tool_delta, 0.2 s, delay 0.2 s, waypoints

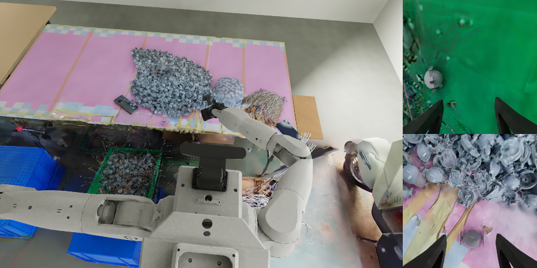R 60 1174 889, -27 82 50, 90 4 43, 54. L -435 1402 328, 26 96 2, 8 -1 -100, 55. Camera 1214, 2 84 54, 100 -2 0

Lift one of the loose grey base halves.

R500500500500500500501 L514497437500499499489
